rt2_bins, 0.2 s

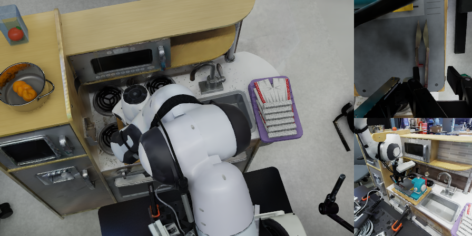R 529 141 117, 0 0 -100, -100 2 0, 40. Camera -21 131 1462, 41 -8 -91, -19 -98 0

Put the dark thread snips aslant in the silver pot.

0 128 128 128 128 128 128 136
